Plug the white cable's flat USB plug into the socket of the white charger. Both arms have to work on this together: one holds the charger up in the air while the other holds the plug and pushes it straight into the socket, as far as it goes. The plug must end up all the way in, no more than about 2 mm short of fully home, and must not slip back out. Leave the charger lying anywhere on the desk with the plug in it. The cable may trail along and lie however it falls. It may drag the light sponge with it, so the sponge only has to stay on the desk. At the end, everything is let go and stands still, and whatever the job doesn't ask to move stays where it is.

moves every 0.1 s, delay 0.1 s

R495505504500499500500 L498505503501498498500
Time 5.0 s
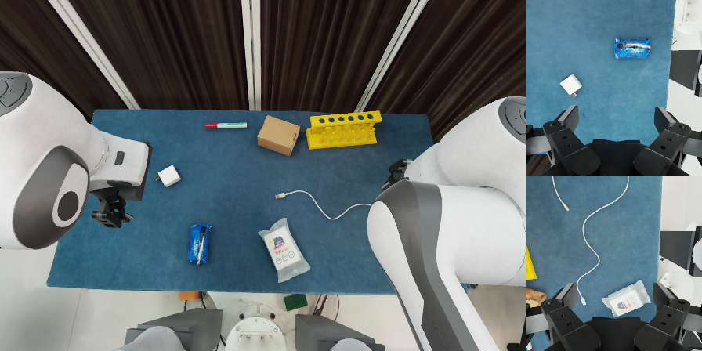C568 R561641287500600501494501400085e553559167 L434642296498600501494501400085e429558177

R491510507500498501500 L496509507501496496500
R481521514500496502490 L492519514502494492500
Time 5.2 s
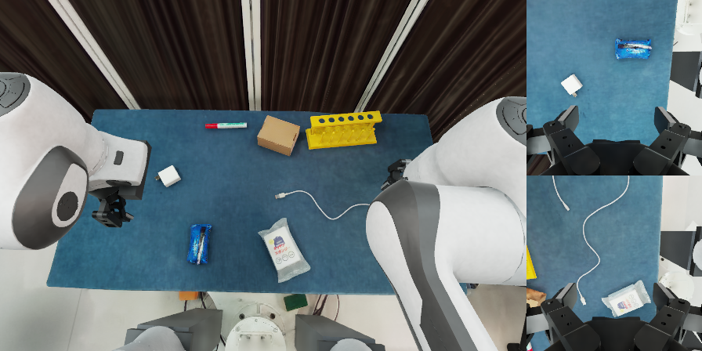C568 R560642287500600501495501400085e554559168 L434643297500600502496502400085e429558178

R476528519499495502490 L490524519502492489500
R468536525499494502484 L486533525504489485495
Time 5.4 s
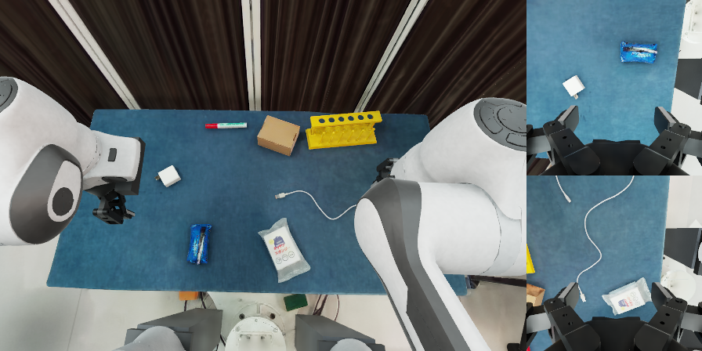C568 R556646290499600501499501400078e554557173 L432647300506600503502503400085e428557181

R463541529499493503490 L484537528504487483495
R461543531500492504484 L483540530505486482494
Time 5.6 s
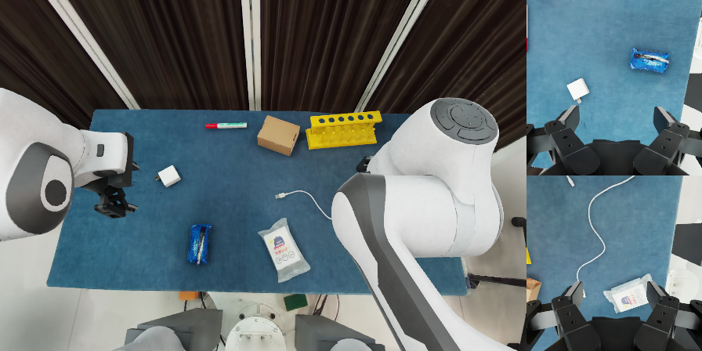C568 R550654295497600500503500400068e555554182 L429654305517598507512505401082e427555187

R461543532500492504490 L484541532505486482500
R461542532500492503483 L485540533506486482495
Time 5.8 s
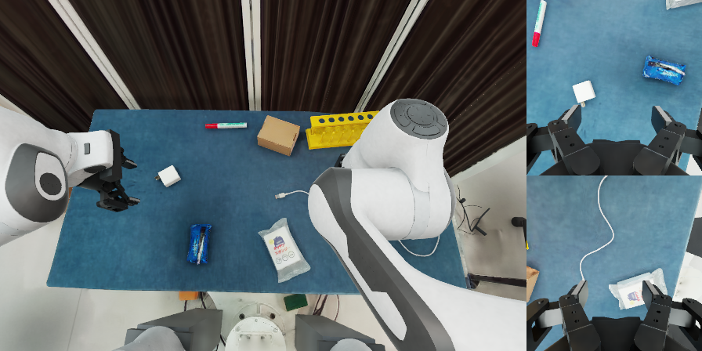C568 R541664302495600499510500400058e555552194 L425663311529595512523505403078e424552197

R460542531499492503490 L484541533505486482500
R461545530499493503484 L485544534505486482495
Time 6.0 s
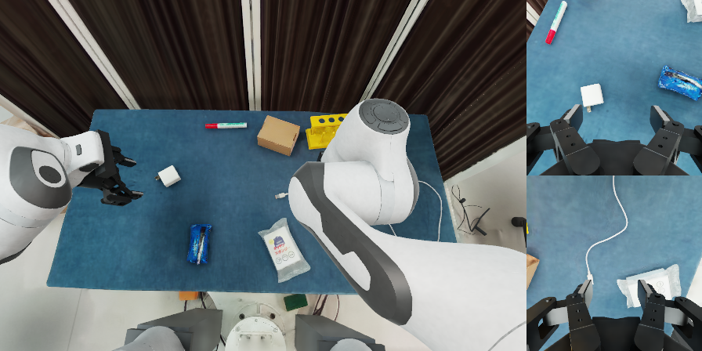C568 R533673308493600499516500401048e553551207 L421671317539590519535505406075e422551209

R463546529499493503491 L486548535506486482500
R470550523500494503489 L493552529505490487500
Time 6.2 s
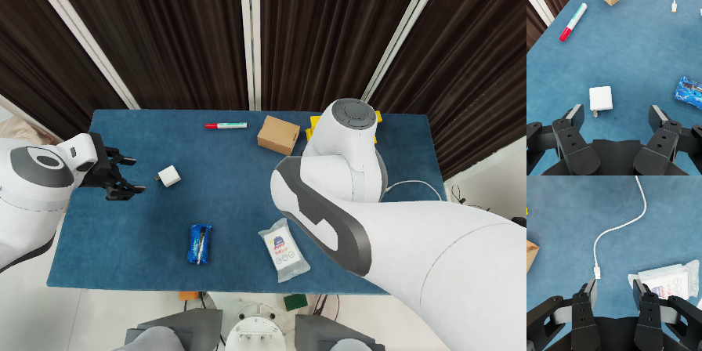C568 R525682314491600497521499402039e551553220 L418681323548583526545502411072e423553224

R474552517500496503495 L498552523504494491500
R486548508 L504544515501497496500
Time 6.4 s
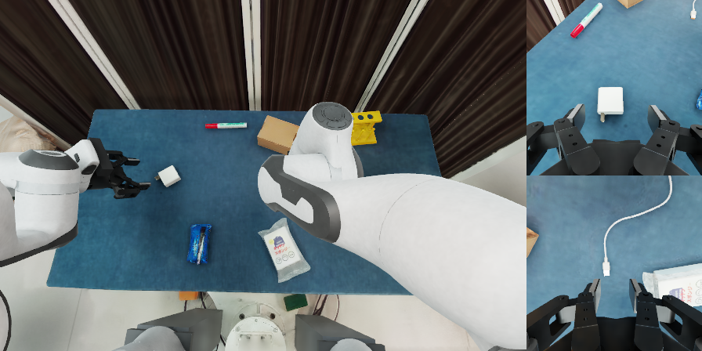C568 R519693318489599497525500403032e548556232 L417692328553578532551500414071e426556240

R491541503 L505535510
R496526500 L505522506
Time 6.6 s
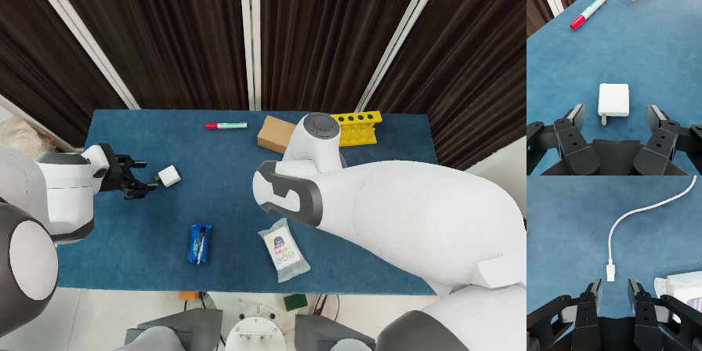C568 R517703319488599496526500403031e547560241 L418701331555577533552499415071e428561251

R497517500 L503515504
R498507501 L500507502
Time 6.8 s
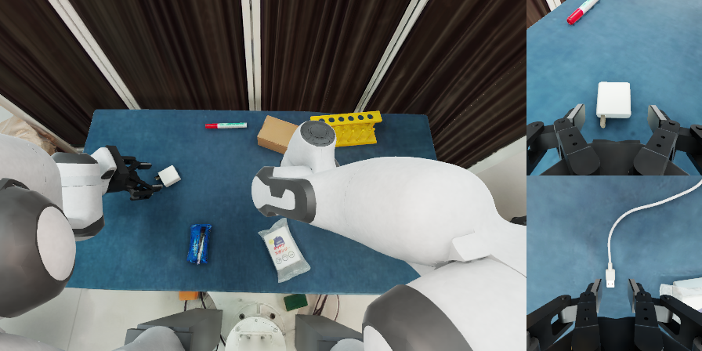C568 R516708319488599497525500403031e546563245 L419705331555577533553499415071e429563255

R498502501 L500502502
hold
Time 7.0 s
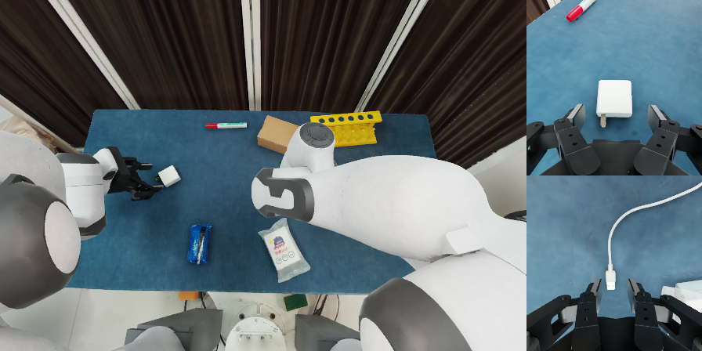C568 R516709319488599497525500403031e546563246 L419707332555577533553499415071e429564256

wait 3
R501505502500499500500 L503505503
R503510504500498500500 L506510506
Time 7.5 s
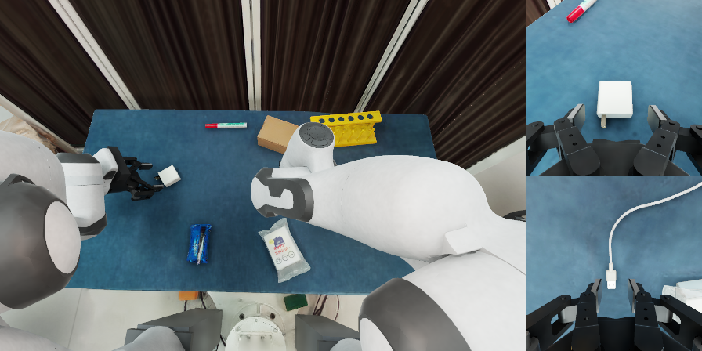C568 R516709319488599497526500403031e545563246 L420707332555577533553499415071e429564257

R503514505 L508515507
R502514505 L508514508
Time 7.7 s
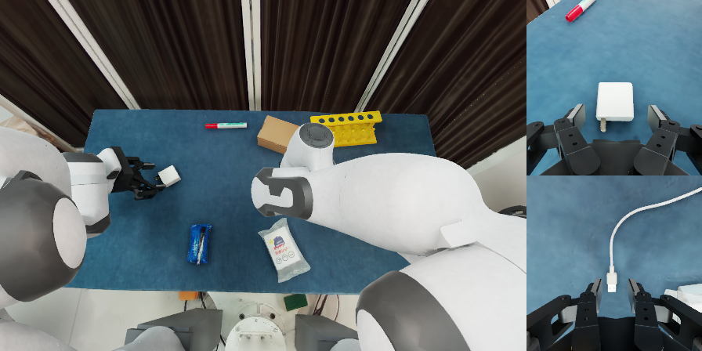C568 R516712320488599496527500404031e545564248 L421709333555577533553499415071e430566258

R499511502 L508512507
R499509501 L508512506
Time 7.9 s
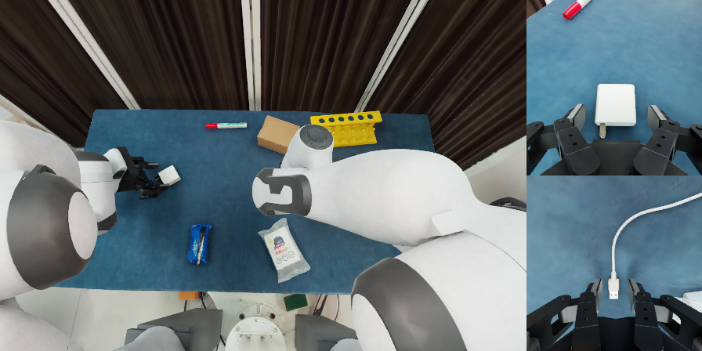C568 R517714321488599496527500404031e545566250 L423712334555577533553499415071e431568261

R499507500 L507512505
R499505501 L506511505
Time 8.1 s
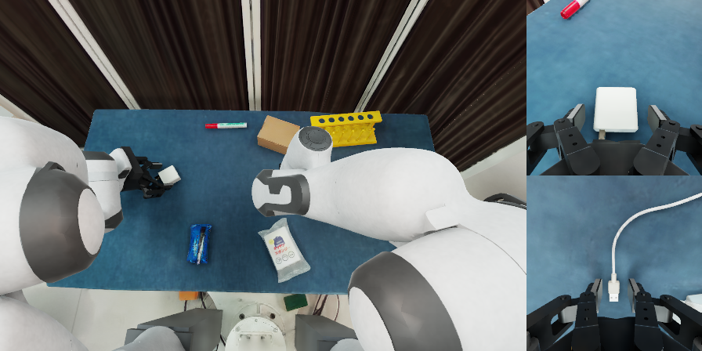C568 R517716320488599496527500404031e545567251 L425714335555577533553499415071e432569263

R499503501 L503505504
R500502501 L501502501
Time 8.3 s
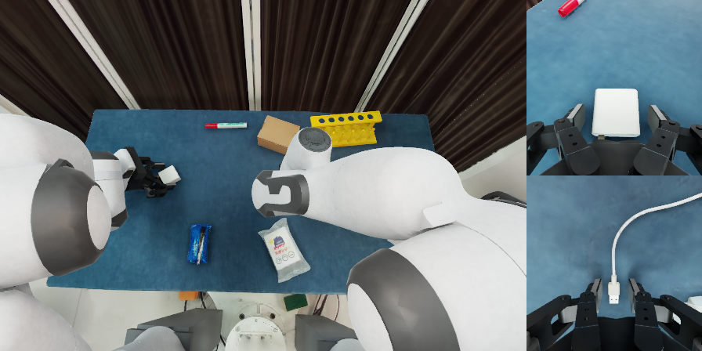C568 R516717321488599496527500404031e545567252 L426716336555577533553499415071e432570265

hold
hold
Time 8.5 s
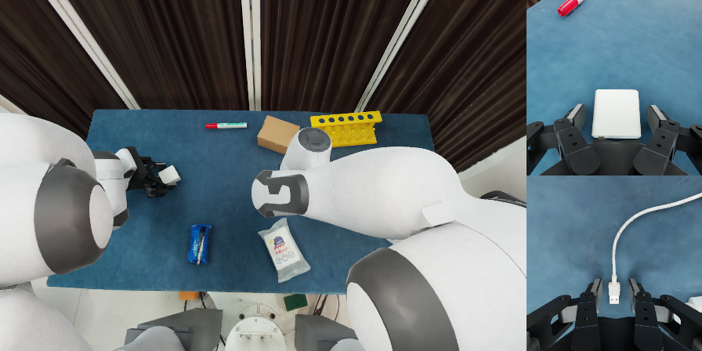C568 R516717321488599497527500404031e545568252 L426716336555577533553499415071e432571265

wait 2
R500502501500499500470 L500499500501500500460
R500502500500499500470 L500499500501500500460
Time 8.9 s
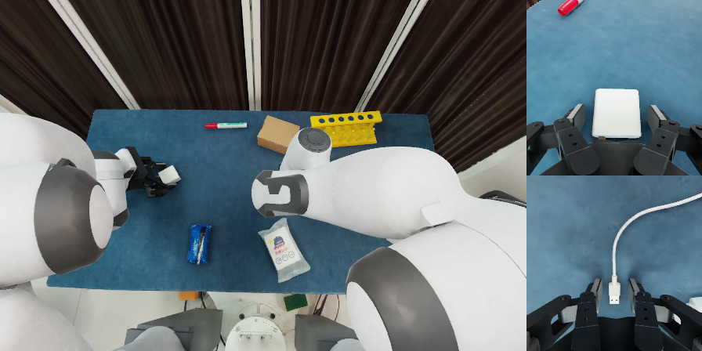C568 R516717321488599497527500404028e545568252 L426716336555577534553500415069e432571265

R500502500500500500474 L500499499500500500460
R500500500500500500484 L500500500500500500460
